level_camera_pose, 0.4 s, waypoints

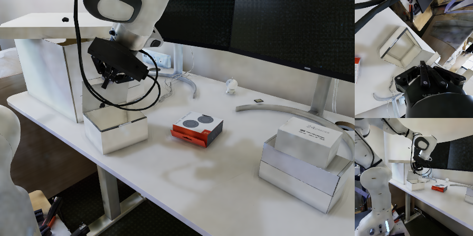R -202 291 745, -49 81 32, -85 -52 3, 0. Camera 472, 0 48 88, 100 0 0
R449573436451581532415448503000

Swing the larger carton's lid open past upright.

R450572438451581532415448502000
